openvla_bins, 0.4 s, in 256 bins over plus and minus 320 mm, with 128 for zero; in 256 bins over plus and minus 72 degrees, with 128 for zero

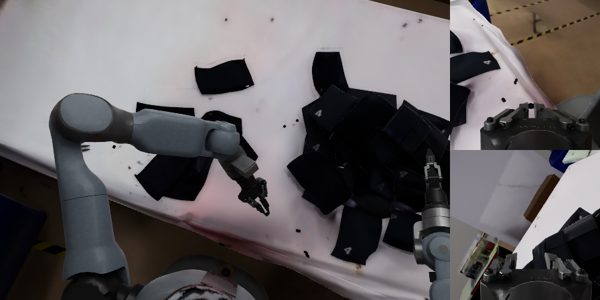R 586 19 977, 24 -77 59, 43 63 64, 45. L 127 192 1042, 46 74 49, -75 62 -23, 10. Camera 1228, 0 -34 -94

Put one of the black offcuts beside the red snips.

128 128 128 128 128 128 114 123 124 123 128 128 128 10
